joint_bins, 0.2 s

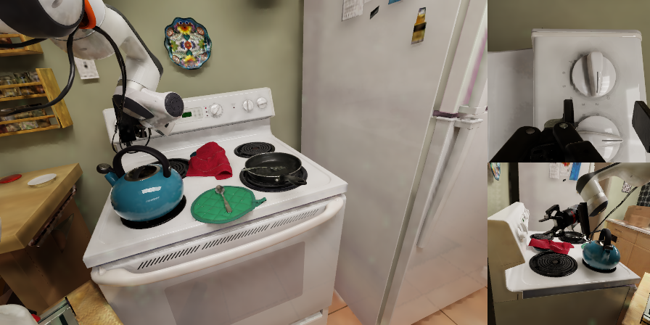R joints -18 17 56 -118 93 137 -31, 487 512 205, 2 97 -25, 20 24 95, 50. Camera 108 -381 394, 68 59 -43, 62 -78 -9

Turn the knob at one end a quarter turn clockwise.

129 126 126 127 129 126 128 143
